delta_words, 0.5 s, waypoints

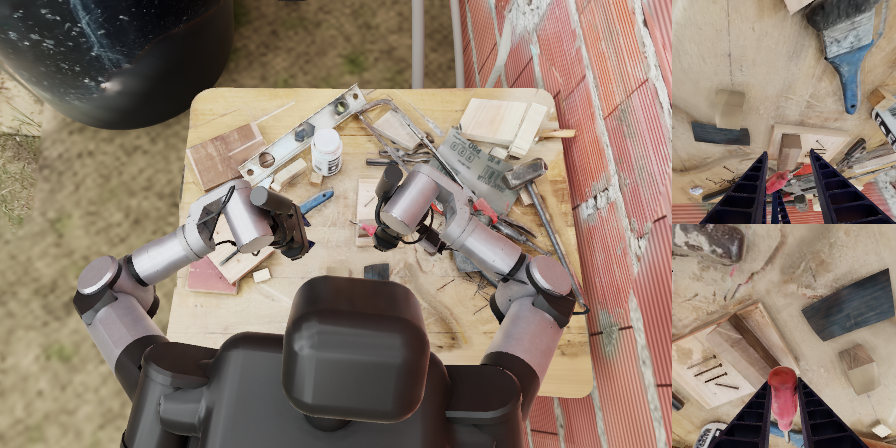R 122 1197 350, -3 100 1, -47 0 -88, 24. L -48 1166 344, 33 93 13, -24 -6 97, 41. Camera 1302, 1 95 30, 100 -1 0

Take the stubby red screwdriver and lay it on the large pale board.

R left 22 up 1 away 7 ccw 21 close 24 L right 21 up 3 near 4 ccw 11 tipright 3 open 1
